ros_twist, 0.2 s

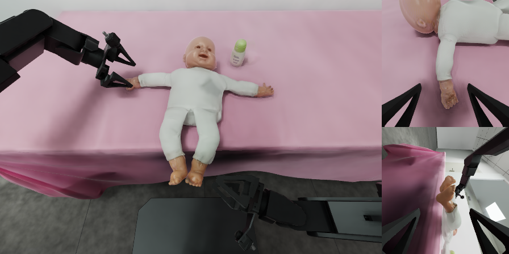R 286 -47 10, 41 91 -1, -3 2 100, 98. L 634 227 58, 11 -72 -69, -99 -2 -13, 89. Base. Camera 216 26 423, 50 -1 -87, 0 -100 0

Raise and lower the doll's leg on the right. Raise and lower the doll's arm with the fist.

right_twist: {linear: {x: 0.000, y: 0.000, z: 0.000}, angular: {x: -0.02, y: 0.00, z: 0.00}}
right_gripper: {position: 0.098}
left_twist: {linear: {x: 0.000, y: -0.002, z: 0.002}, angular: {x: 0.00, y: 0.01, z: 0.01}}
left_gripper: {position: 0.088}
cmd_vel: {linear: {x: 0.000, y: 0.000}, angular: {z: 0.00}}
